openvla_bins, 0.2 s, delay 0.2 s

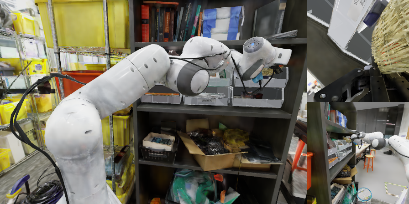R 664 -185 802, 78 14 62, -22 -86 47, 5. Camera 277, 0 -96 -26

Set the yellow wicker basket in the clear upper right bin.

128 128 128 128 128 128 1
